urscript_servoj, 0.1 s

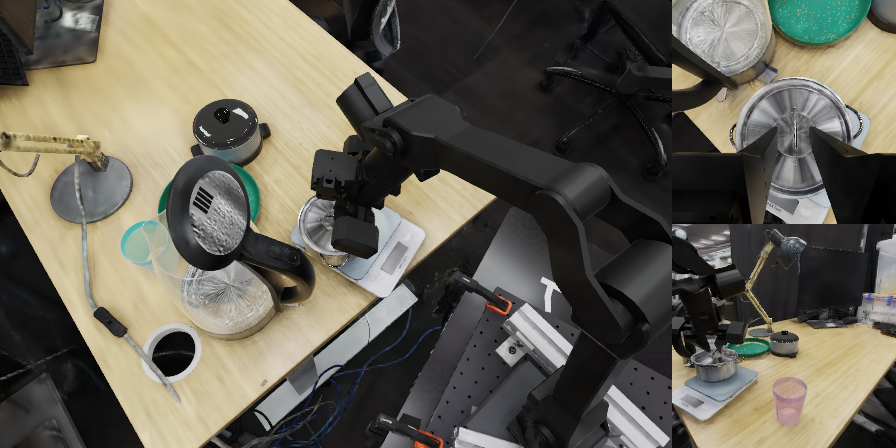R joints -6 109 81 -47 -21 -46, 413 20 107, 28 33 -90, 69 -72 -5, 29. Camera 169 228 698, 35 -29 -89, -64 -77 0
servoj([-0.1017, 1.8978, 1.4147, -0.8231, -0.3712, -0.8087])
rq_move(168)

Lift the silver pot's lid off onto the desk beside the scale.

servoj([-0.1028, 1.9037, 1.4110, -0.8167, -0.3735, -0.8183])
rq_move(255)
